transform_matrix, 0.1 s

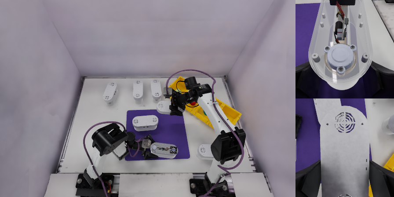R 372 -101 204, 7 70 -71, 100 -6 5, 70. L 177 -29 26, -11 -99 -12, -99 10 4, 61. Camera -83 6 989, 55 3 -84, 4 -100 -1
right matrix: 0.011 0.997 0.075 0.372 0.707 -0.061 0.704 -0.101 0.707 0.045 -0.706 0.204; gripper: 0.070
left matrix: 0.032 -0.994 -0.107 0.177 -0.125 0.103 -0.987 -0.029 0.992 0.045 -0.121 0.026; gripper: 0.061

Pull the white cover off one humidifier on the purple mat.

right matrix: 0.023 1.000 0.000 0.402 0.715 -0.017 0.699 -0.100 0.699 -0.016 -0.715 0.191; gripper: 0.030
left matrix: 0.098 -0.990 -0.101 0.176 -0.198 0.080 -0.977 -0.020 0.975 0.116 -0.188 0.004; gripper: 0.020
